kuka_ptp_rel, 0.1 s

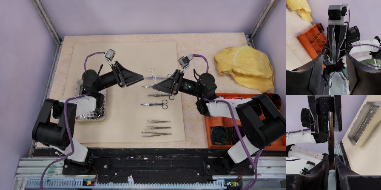R joints 28 91 35 63 -44 67, 280 -1 224, 31 95 9, 44 -7 -89, 9. L joints -14 90 36 68 55 -77, 312 69 245, 35 -93 12, -42 -4 91, 40. Camera -162 27 960, 48 3 -88, 1 -100 -3

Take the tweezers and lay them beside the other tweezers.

R: PTP_REL {A1 0.90, A2 -0.94, A3 1.81, A4 -8.73, A5 2.10, A6 -7.95}
R: GRIP(0.0)
L: PTP_REL {A1 1.73, A2 -4.10, A3 0.67, A4 -9.77, A5 -2.20, A6 8.26}
L: GRIP(39.6)
